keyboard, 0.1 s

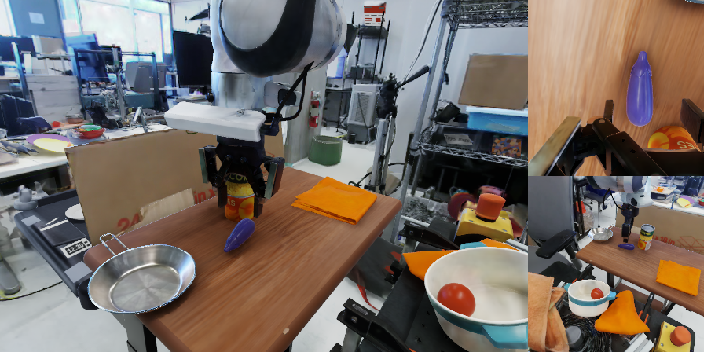R -30 232 443, 0 100 0, -91 0 41, 64. Camera 303, 2 36 93, 100 -5 0

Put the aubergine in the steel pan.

> f8 x1
